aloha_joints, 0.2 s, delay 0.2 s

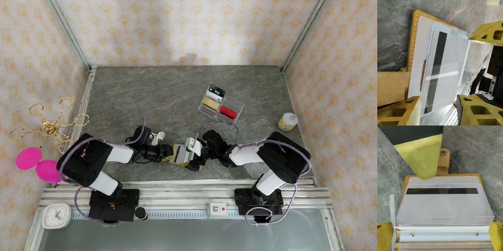R joints 48 90 25 23 -21 -17, 185 -1 29, 18 76 -62, 97 -24 -1, 84. L joints -25 86 18 19 45 -50, 183 63 29, 7 -84 -54, 5 -54 84, 28. Camera -189 15 960, 49 -2 -87, -1 -100 2
[-0.434, 1.507, 0.309, 0.340, 0.782, -0.867, 0.30, 0.843, 1.574, 0.431, 0.406, -0.374, -0.302, 0.91]

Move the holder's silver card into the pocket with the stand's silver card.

[-0.430, 1.510, 0.302, 0.337, 0.776, -0.862, 0.30, 0.826, 1.535, 0.406, 0.391, -0.389, -0.315, 0.86]
